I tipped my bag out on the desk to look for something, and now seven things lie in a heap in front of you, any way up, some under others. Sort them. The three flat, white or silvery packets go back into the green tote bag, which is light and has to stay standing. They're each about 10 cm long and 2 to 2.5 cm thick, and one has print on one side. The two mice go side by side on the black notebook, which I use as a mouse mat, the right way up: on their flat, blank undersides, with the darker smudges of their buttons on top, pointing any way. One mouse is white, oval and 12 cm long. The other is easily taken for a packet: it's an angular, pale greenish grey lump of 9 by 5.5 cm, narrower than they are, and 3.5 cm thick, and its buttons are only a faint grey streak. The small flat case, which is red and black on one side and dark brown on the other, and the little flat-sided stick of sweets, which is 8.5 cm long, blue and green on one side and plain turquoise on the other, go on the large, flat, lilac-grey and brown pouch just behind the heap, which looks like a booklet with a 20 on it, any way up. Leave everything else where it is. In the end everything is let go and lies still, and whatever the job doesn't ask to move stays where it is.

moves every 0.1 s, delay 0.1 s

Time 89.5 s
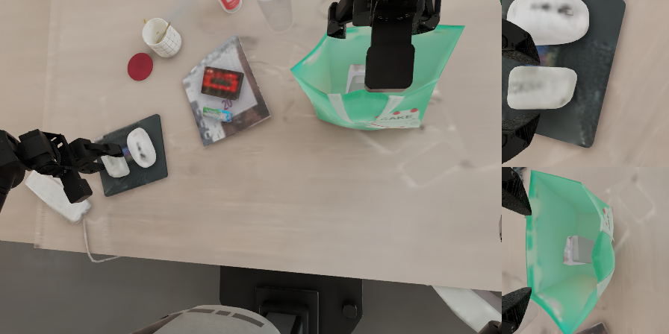C574 R514641315501599512400500509092e536570241 L336709277499600500412499452069e323613206

hold
hold
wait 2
L500483500
L500465500
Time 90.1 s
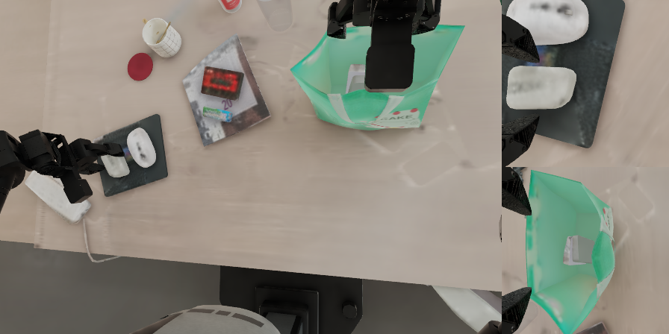C574 R514641315501599512400500509092e536570241 L336708276499600500412499452070e322613205

L499460503501500501522
L499465503501500501522
L501468502501500500518
L500467502501500500508
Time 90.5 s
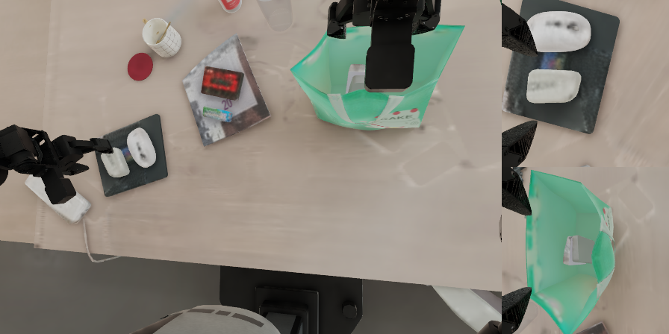C574 R514641315501599512400500509092e536570241 L336695276498600500413499451088e320607203

L499480502
L500493502
hold
hold
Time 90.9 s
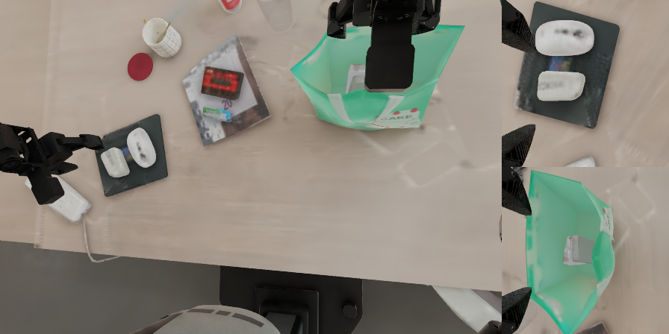C574 R514641315501599512400500509092e536570241 L335688277498600501413499451093e318604202

hold
hold
hold
hold
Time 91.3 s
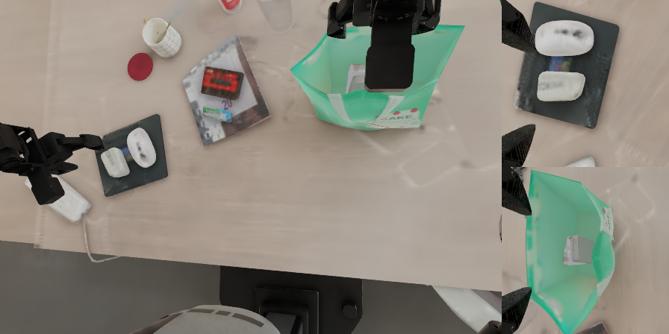C574 R514641315501599512400500509092e536570241 L336688277498600501413499451093e318604202

hold
hold
hold
hold
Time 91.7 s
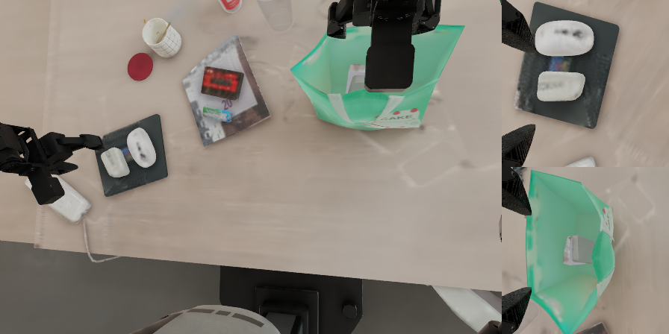C574 R514641315501599512400500509092e536570241 L336688277498600501413499451093e318604202

hold
hold
hold
hold
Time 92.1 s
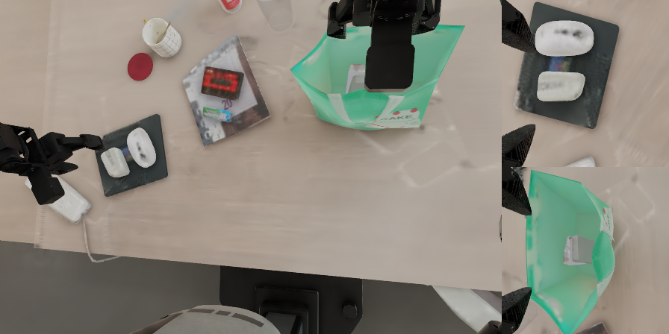C574 R514641315501599512400500509092e536570241 L336688277498600501413499451093e318604202

done
